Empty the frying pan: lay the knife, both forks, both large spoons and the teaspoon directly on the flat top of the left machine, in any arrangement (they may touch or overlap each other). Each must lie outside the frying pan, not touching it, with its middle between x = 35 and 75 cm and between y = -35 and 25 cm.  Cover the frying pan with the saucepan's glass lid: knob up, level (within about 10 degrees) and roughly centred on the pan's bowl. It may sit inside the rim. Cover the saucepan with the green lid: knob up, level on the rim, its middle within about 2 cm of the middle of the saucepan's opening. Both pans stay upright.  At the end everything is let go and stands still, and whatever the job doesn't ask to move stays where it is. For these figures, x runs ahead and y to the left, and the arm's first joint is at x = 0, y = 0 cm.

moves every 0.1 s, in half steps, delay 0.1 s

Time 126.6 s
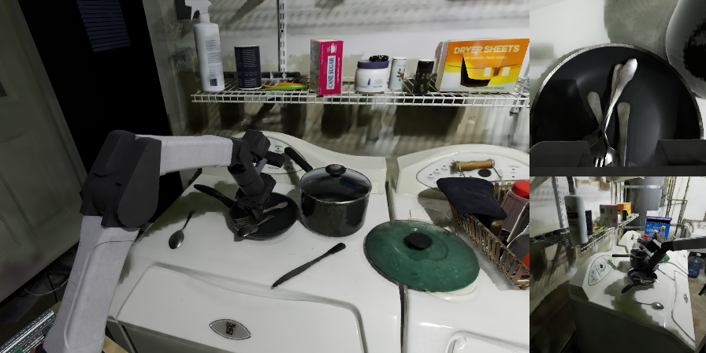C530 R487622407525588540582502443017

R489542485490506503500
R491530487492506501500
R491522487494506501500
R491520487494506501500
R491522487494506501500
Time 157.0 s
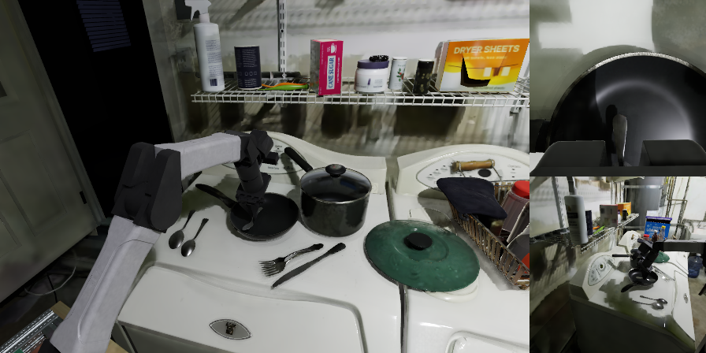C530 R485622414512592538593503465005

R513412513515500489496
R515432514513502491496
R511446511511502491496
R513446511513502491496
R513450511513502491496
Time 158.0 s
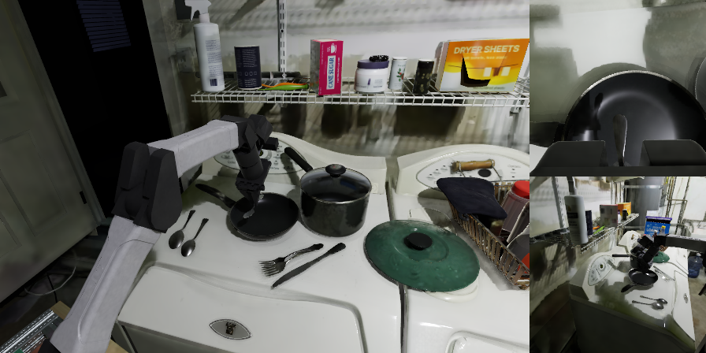C530 R486615416514590541593502465005

R504470502506500497496
R502476500
R500486500
hold
R500508498
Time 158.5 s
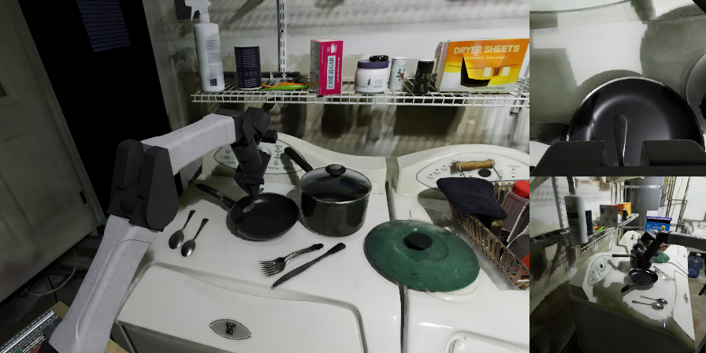C530 R486610416516588544593501465005

R500512498
R500512498
R500512498
R500512498
R500512496
R500512496
R500512496
R500512496
R500512496
R498512498
R498510498
R498510498
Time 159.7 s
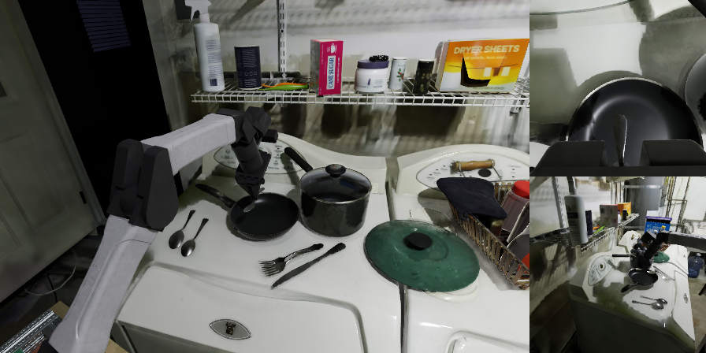C530 R487610416516588544593501464005

R498508500
R498506500
R500504500
hold
R481504490
R462502478498496500496
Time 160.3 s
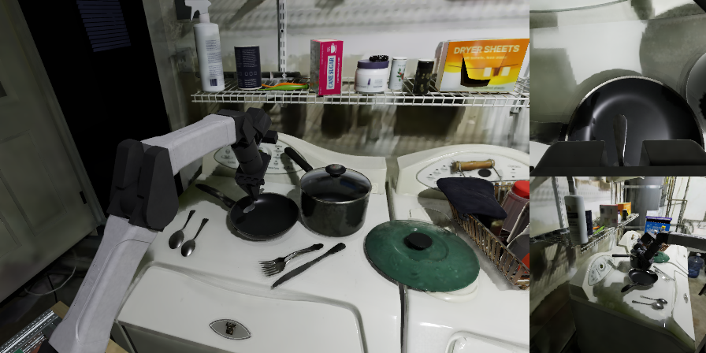C530 R487611416516589544593501464005

R424492456496494502496
R405460450502492498496
R384436452509490495496
R376434453509488495496
R380464450506490497496
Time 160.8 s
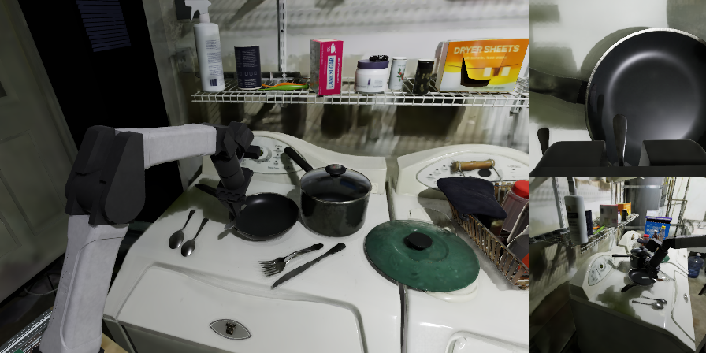C530 R471615404511592539595501469005

R389496447504494498496
R425546462
R458578480
R483580490
R487570489
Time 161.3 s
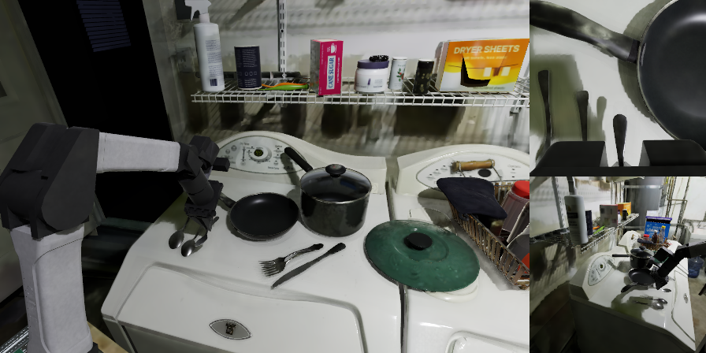C530 R455622397510590542597501474005

R490540497
R490522499
R490512499496500500518
R492508501498500500518
R490498501498500500515
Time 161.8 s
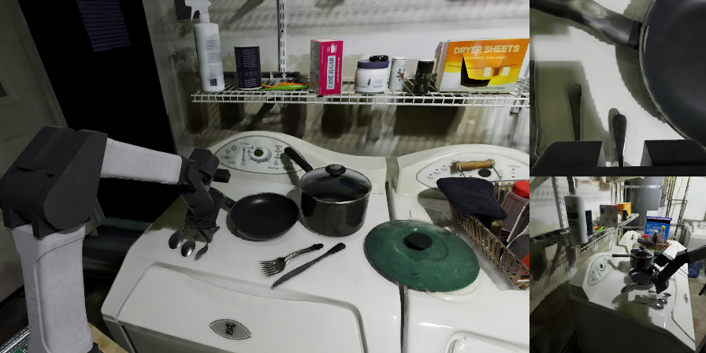C530 R455627396511590542596501473016

R492490501
R494490501
R496490502
R497488506
R497488506
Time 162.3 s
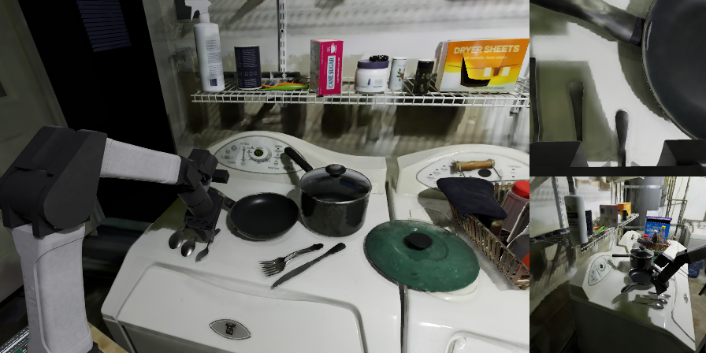C530 R454628395511591541596501473022

R497488506
R497488506
R499488508
R501486510
R503486510
R503488508
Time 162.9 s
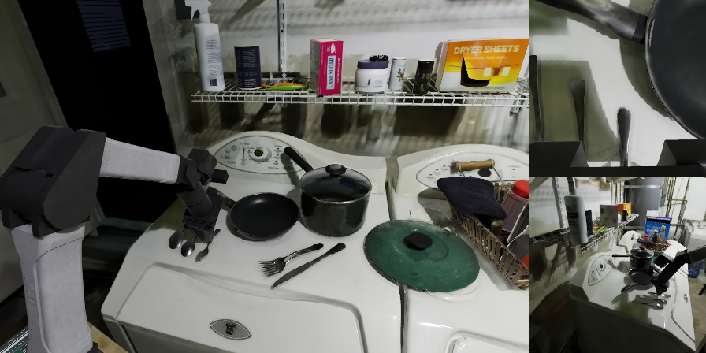C530 R454627395510591540596501473022

R502494504
hold
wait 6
R504474500
R506452501
R533422509511506495505
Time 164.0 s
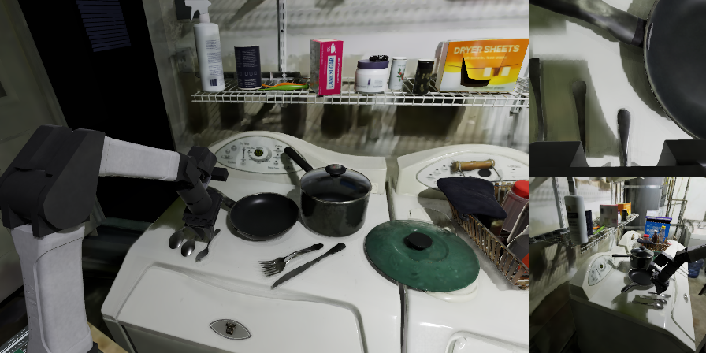C530 R454626395510592539596501473022

R560402518521510490505
R596402520530518483510
R627414517534524479507
R639430512536524478512
R640440510532524477507
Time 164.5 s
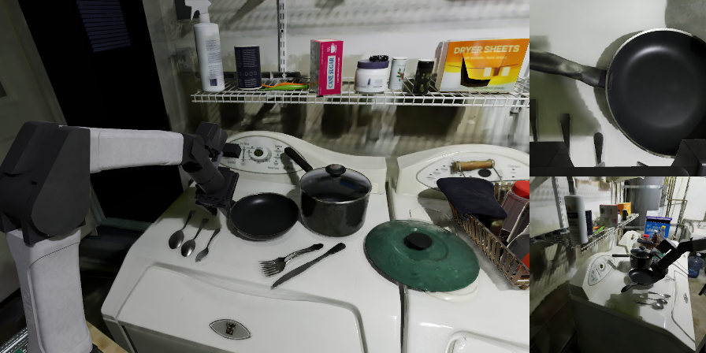C530 R468610400521583552593499463036

R636440508532522477511
R636438512532522477506
R636444512530522477512
R634454509530524479507
R636470510528524483511
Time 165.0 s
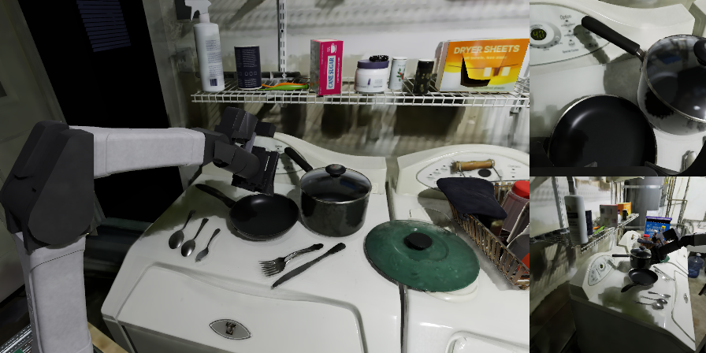C530 R496595405544561566585496447055

R634484507525526486506
R634490507523526488511
R630486507525526488506
R610490503521522492508
R591496499517518494500
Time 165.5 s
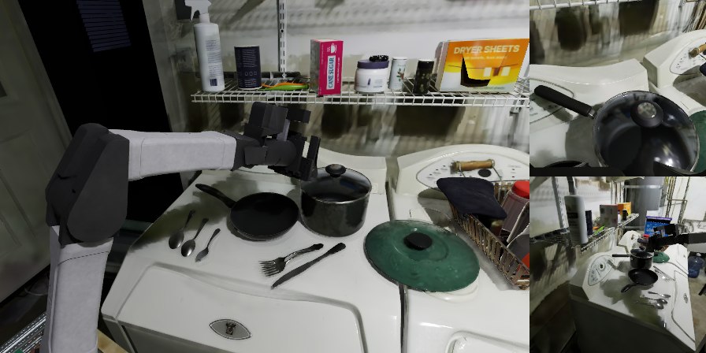C530 R521585409562538569575498434071

R559510496510512499500
R535520495504508502500
R523526494500506504500
R521526494
R519528494
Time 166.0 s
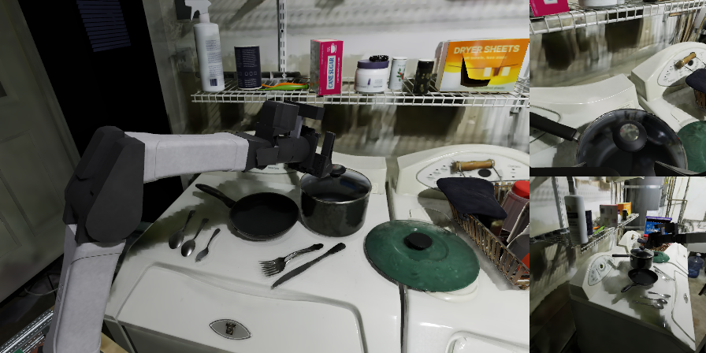C530 R529582410567532568571501430073

R519528494
R517524492
R513516493
R506502497
hold
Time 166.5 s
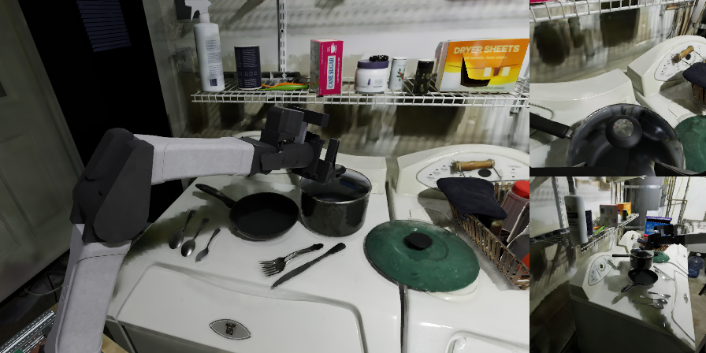C530 R531586409567534566570501428073

hold
hold
R511502511
R524506521
R539516530
R545530535
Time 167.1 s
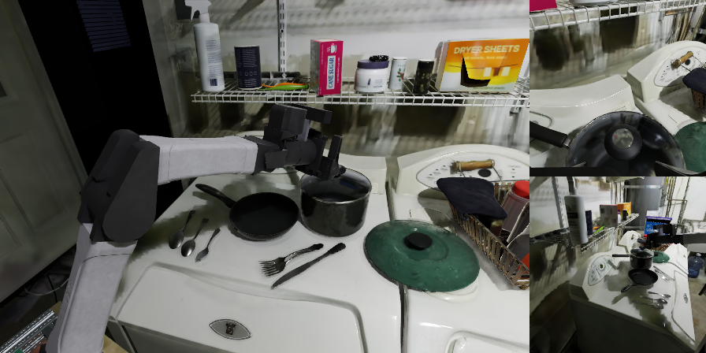C530 R534584412568531566570501428073

R545540533
R541544530
R532542525
R522540520
R511530511
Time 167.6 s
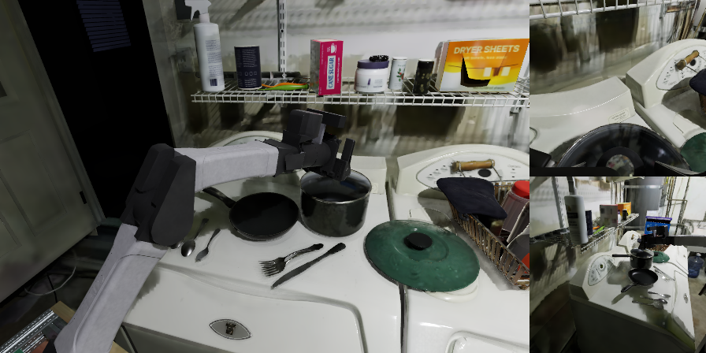C530 R543590419568531566569501428073

R504520504
R498512500
R498508500
R496508500498498502460
R498508498498498502460
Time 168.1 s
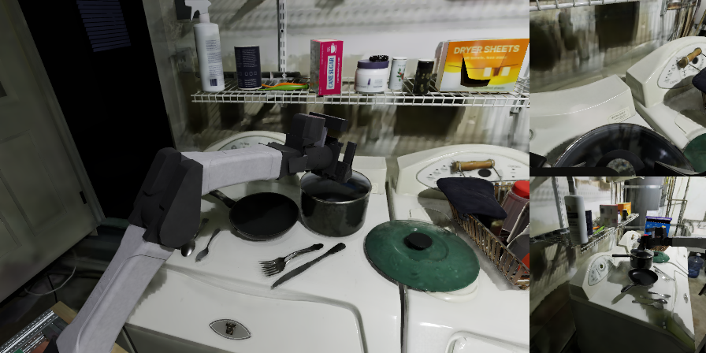C530 R544592420568532566569501428066

R498508498498500502460
R498508498498500502460
R498508498498500502460
R498508496498500502460
R500508496
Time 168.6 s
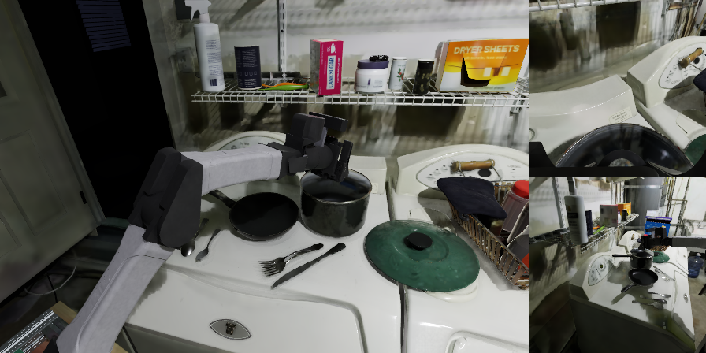C530 R544592420568532566570501428051

R498508498
R498506498
R500506498
R498492496
R498476496
R498460498
R502444500
R506430503505500492490
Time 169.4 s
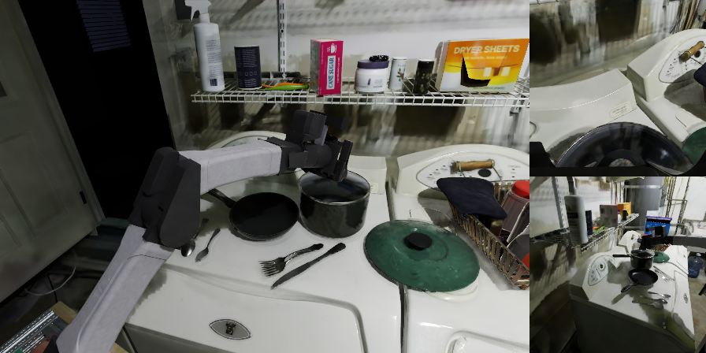C530 R543593419566537565570501428051

R508416505509500491490
R510416505511502487490
R511418509514502483490
R509422509514500483490
R507424511514500483490
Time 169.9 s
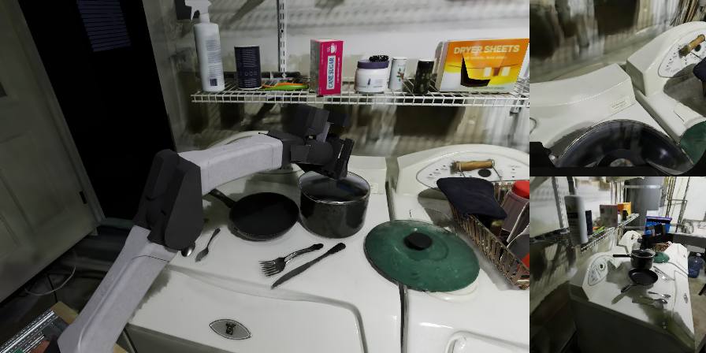C530 R542592418565542564569501428051

R507424511514500483490
R507424511514500483490
R505428509512500485490
R503438506509500489490
R500454502507500493490
R498472502
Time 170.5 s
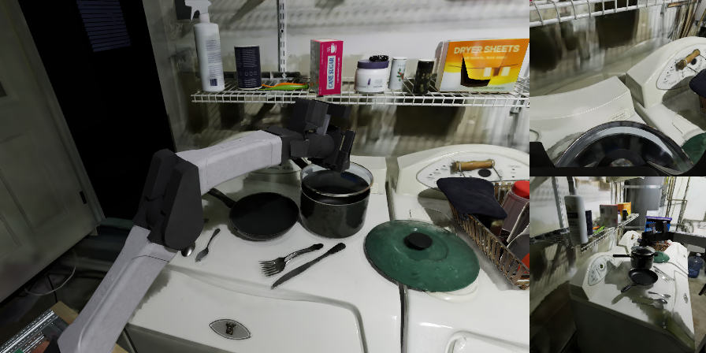C530 R544585419567535565569501428051

R494484499
R494484499
R494486499
R494486499
R496486500
R496486498
R496486498
R496488498
R496492498
hold
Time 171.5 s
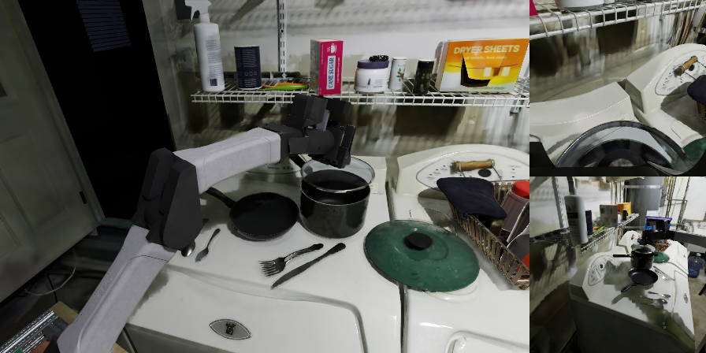C530 R544582419568533566569501428051

R500510500
R500518500
R500518500
R500518500
R500516502
R500514502
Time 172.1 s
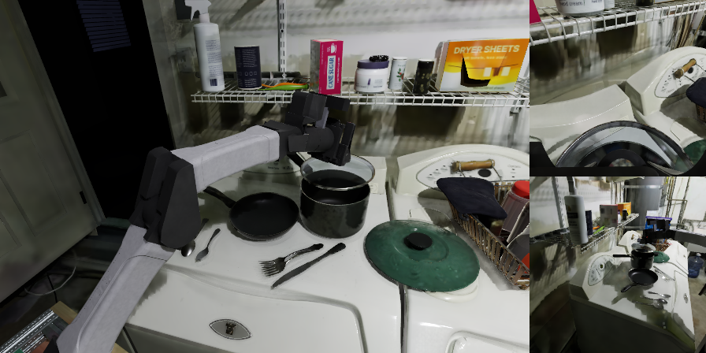C530 R544581419568532566569501428051

R502514500
R480512500498498502490
R458512502498494502490
R420504500498490502490
R391478507502484498490
R366460513504480496490
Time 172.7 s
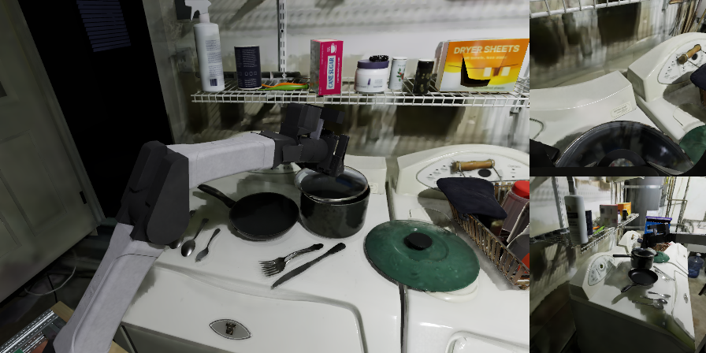C530 R537588417566537566570501429051

R358456514507478495490
R360472510504478496490
R365498506502480498490
R371522505500482502490
R371538503498484502490
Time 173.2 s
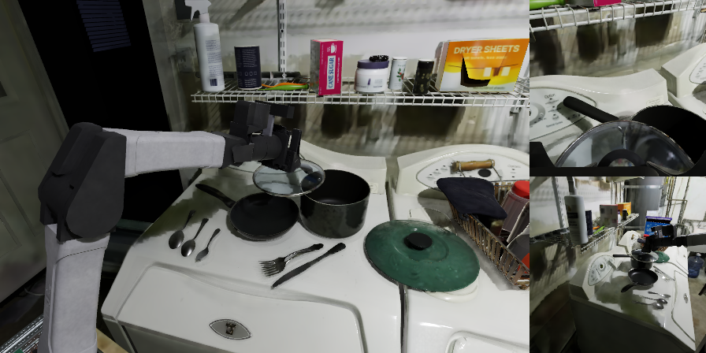C530 R508584418557533575580501440051

R405560504498488502490
R439576502500492502490
R484588500
R509598495
R516594500495502506490
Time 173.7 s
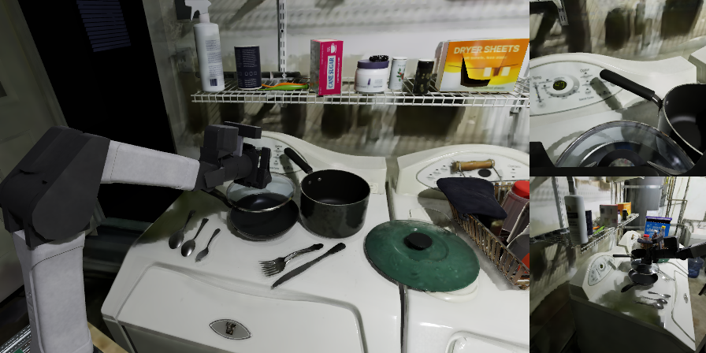C530 R492595419550531581585501447051

R516608500493502507490
R511622495489502509490
R507622495487500511490
R505610494489500511490
R506594497491500507490
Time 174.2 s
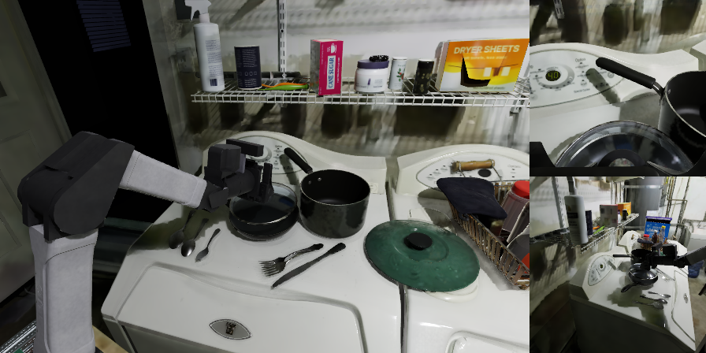C530 R493605419551530581584501447051

R506574497493500507490
R507564495491500507490
R507556495491500507490
R506552497491500507490
R506552497493500507490
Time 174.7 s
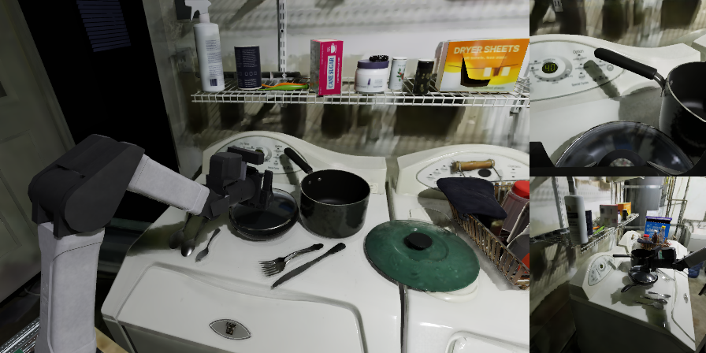C530 R493609419551530581584501446051

R506552497493500507490
R504546496493500507490
R500528498495500506490
R498516500
R500514500
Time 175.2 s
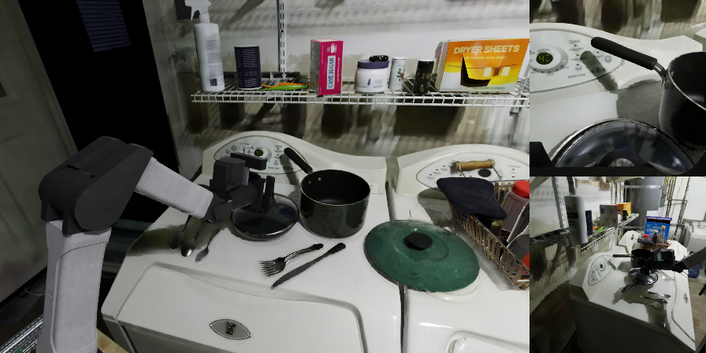C530 R494614419550533580585500447051

R500514500
R500512500
R502510498
R500508500
R500508498498502502514
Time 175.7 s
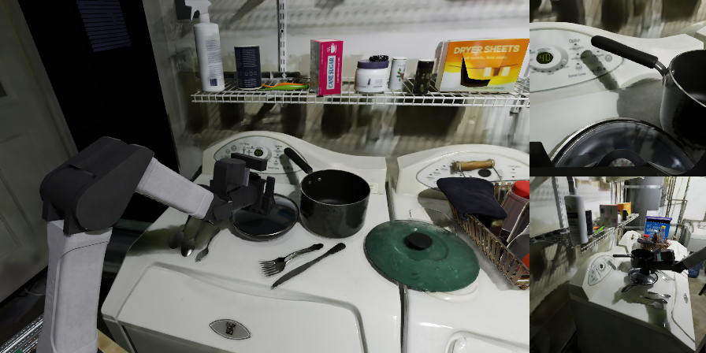C530 R494615419550533580585501447051

R502508498498502502512
R500508500498500502512
hold
R498496502
R498496504
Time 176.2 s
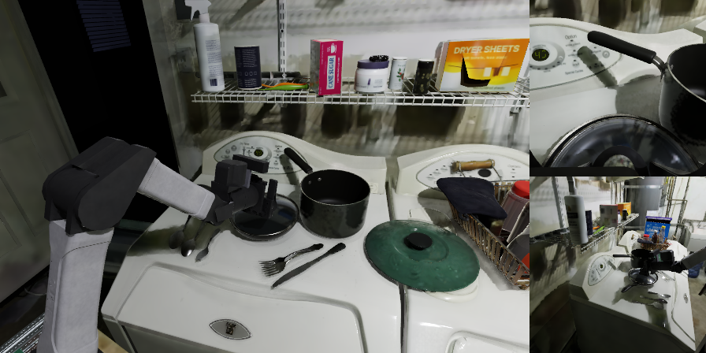C530 R494616418550535579584502446063

R498496502
R498488502500498498511
R498480502500498498511
R500472502500500498505
R500464502
R491450489
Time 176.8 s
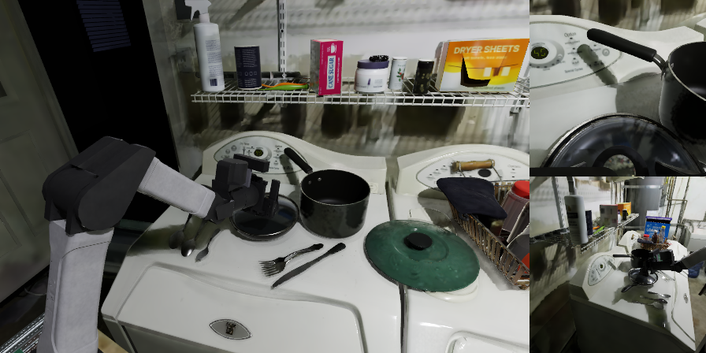C530 R494616418550537578584502446074

R480438476505498494500
R465436452507498495500
R453438431507498493500
R449456429507498495500
R454468435507498495500
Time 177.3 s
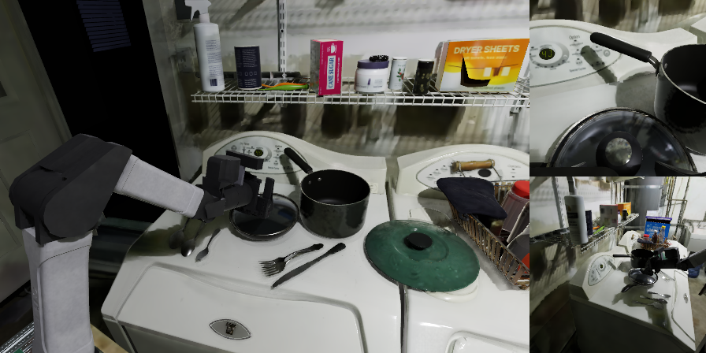C530 R490611411550537578584502445074

R470476459504498496500
R480478476
R487478487504498496500
R489478487504498496500
R487478487504498496500
R487478487504498496500
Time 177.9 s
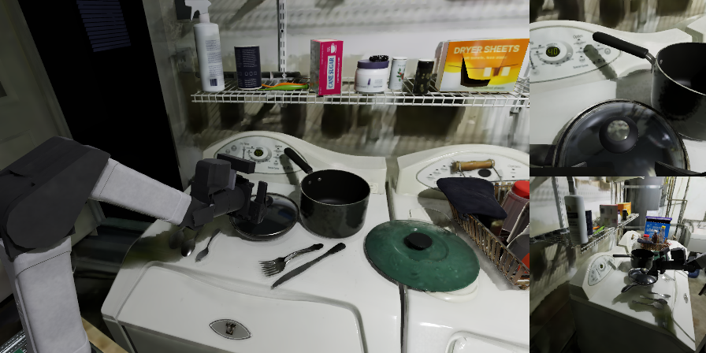C530 R486610406550536578584502446074

R491480493
R496488498
R496498500
R496502500
hold
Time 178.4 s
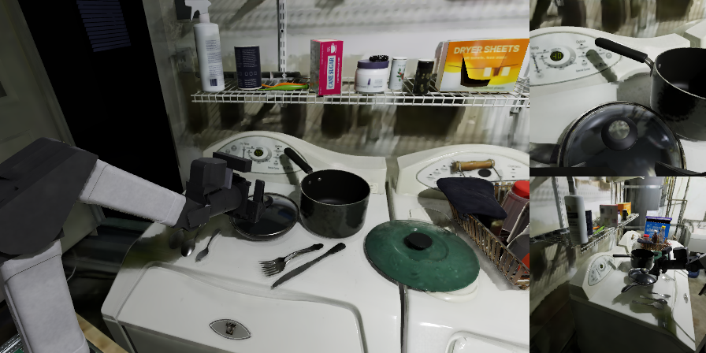C530 R485608404550534579584502446074

hold
hold
R520500486500504496500
R539500472500510496500
R572506445500518496500
R600508426500524496500
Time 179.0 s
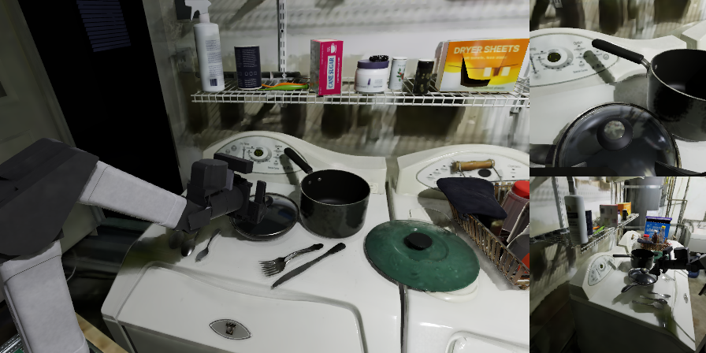C530 R488607402552533579583502444074

R617512419499528494500
R620516422499526494500
R621526432496524496500
R627538440496524500500
R637532456496524500500
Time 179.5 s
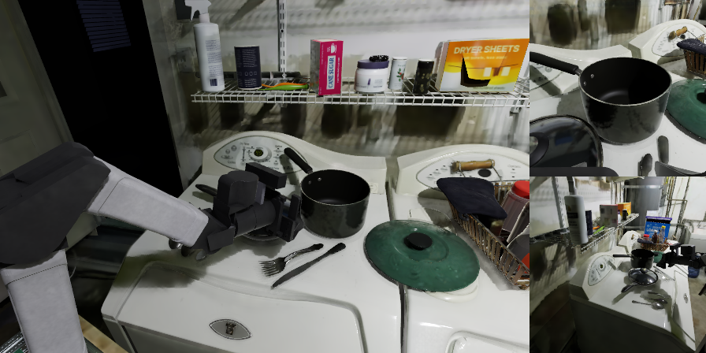C530 R511607386568528567570499429074

R644516464500522496500
R651506473501522492500
R651512475501522494500
R653518481500522496500
R653522481498522498500
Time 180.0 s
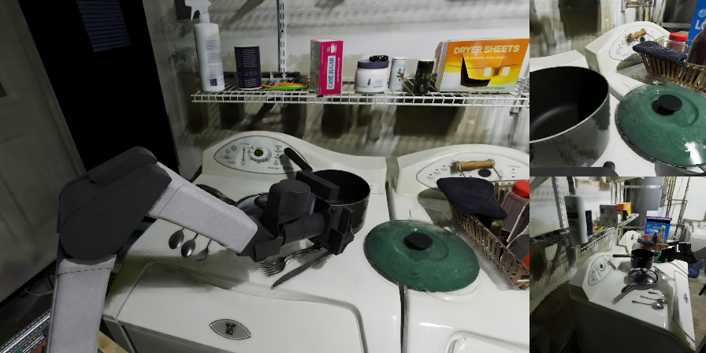C530 R540608379579525556558498419074

R649526481498522498500
R647528479498522498500
R625530478498522500500
R605532478498520500500
R566530483498516502500
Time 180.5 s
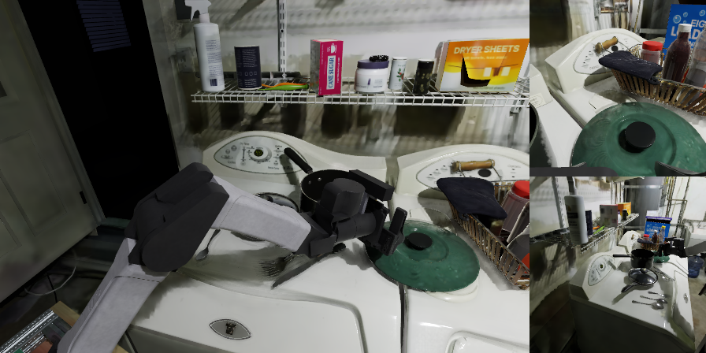C530 R566609377585522548549497413074

R538530486498510502500
R523532488498508504500
R521532488498508504500
R521532488498508504500
R519532488498508504500
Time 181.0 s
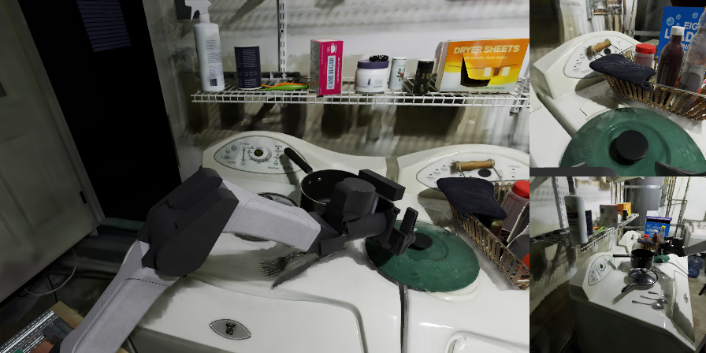C530 R571609377587521545547496412074

R513532487497506506500
R509522489498504504500
R507506495
R504494500
R502492504
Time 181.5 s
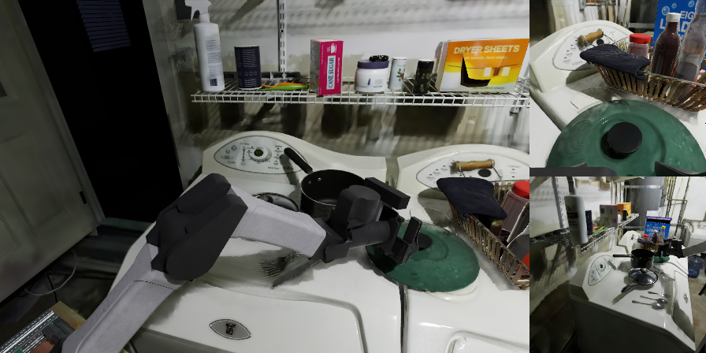C530 R573614375588524542544496410074

R500496504
hold
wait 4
R514504505
R529508511
R549518515500502500500
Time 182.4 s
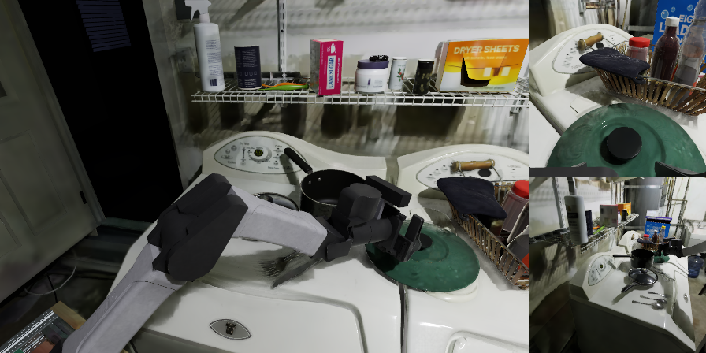C530 R575612375588522542544496410074

R559526516
R557536514
R553538509
R542540502
R534538501
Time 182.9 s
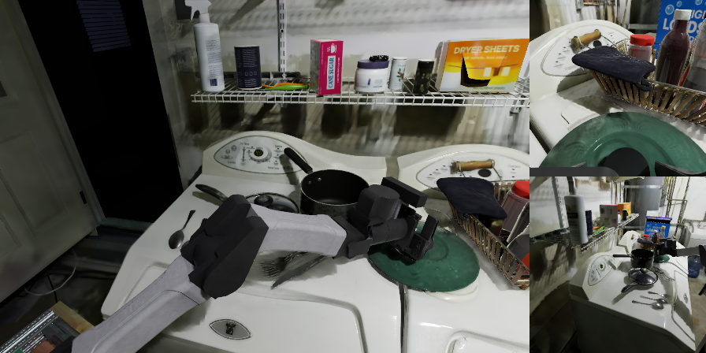C530 R586618380588522542544496410074

R520528498
R511516495
R505504494
R503508492
R501510492498502502460
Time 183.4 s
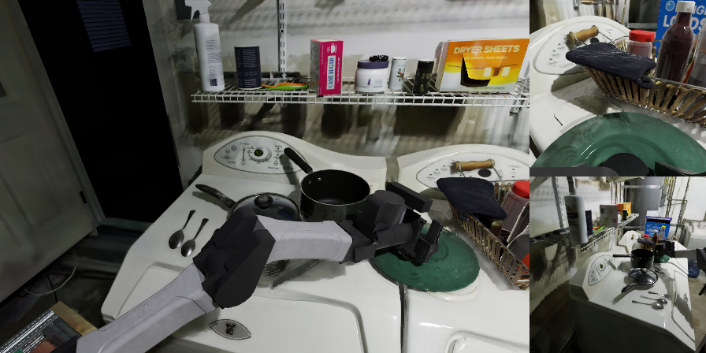C530 R589620381588522542544496410074

R501510492498502502460
R501510494498502502460
R500510496498500502460
R500510496498500502460
R500510498498500502460
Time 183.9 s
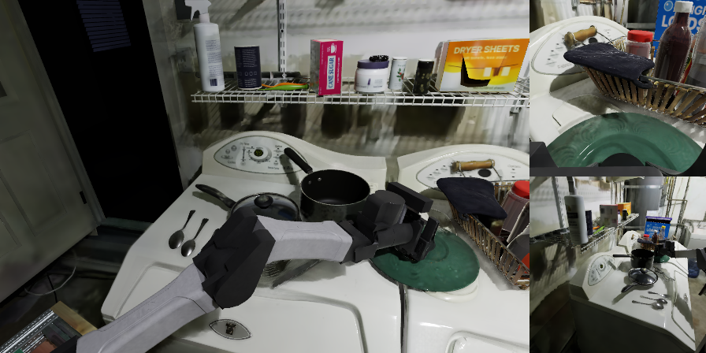C530 R589620381589522541543496410049

R500510498
R500510498
R500508496
R500508498
R498492498
R498476496
R498458496
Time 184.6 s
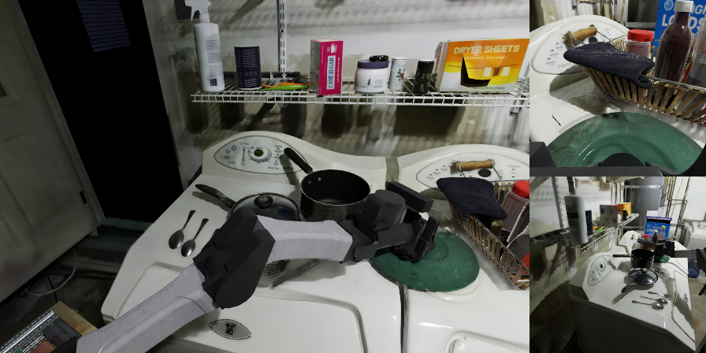C530 R589621381588523541543496410049

R496440496
R498424496
R498408498
R500408498505500492490
R502408498505500490490
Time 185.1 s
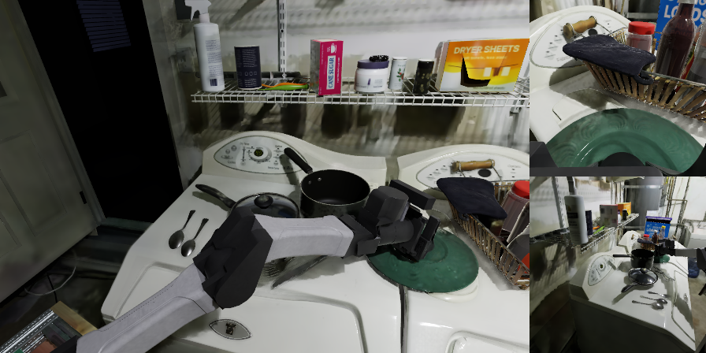C530 R588621380587528540543495410049

R502408500507500489490
R504408500507500487490
R504408500507500487490
R504408500507500487490
R504410500507500487490
R504412498507500487490
R504412500507500487490
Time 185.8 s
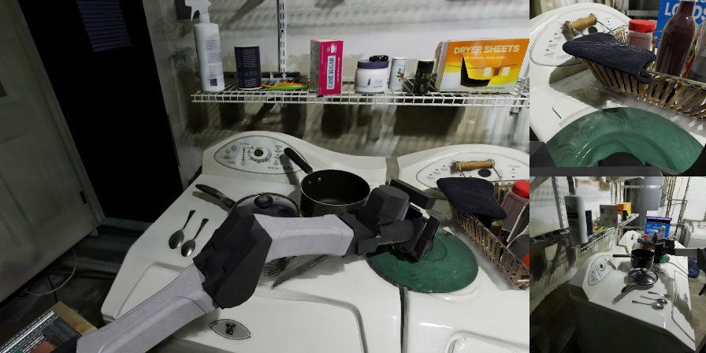C530 R588621380587530540544495410049

R504414500507500487490
R504416502507500487490
R506418505507500487490
R505420507508500485490
R505422511508500485490
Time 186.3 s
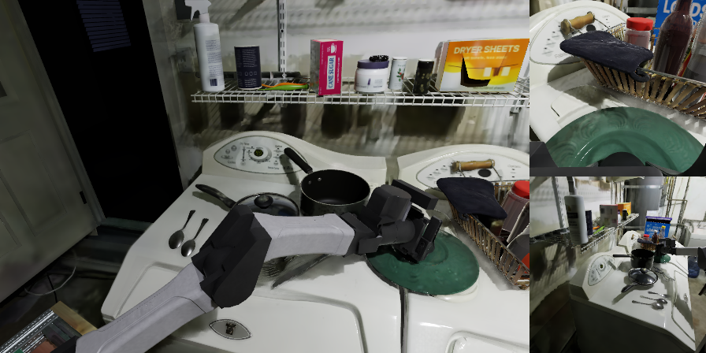C530 R587620378586531540543495410049

R505432513507500487490
R503448512505500490490
R501472510503500494490
R501492510
R503502506
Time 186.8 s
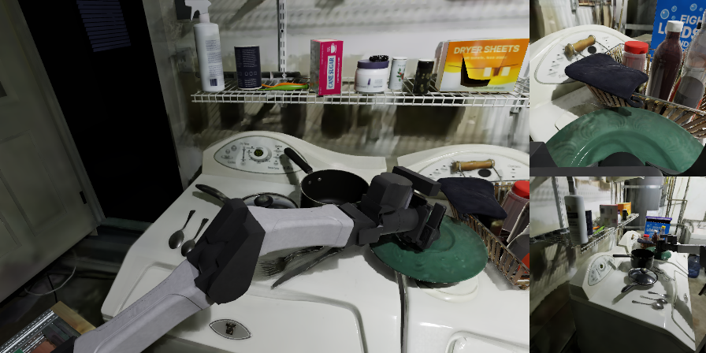C530 R588611378588525541543495410049

R504504502
R504502504
R504504504
R502506504
R500516504
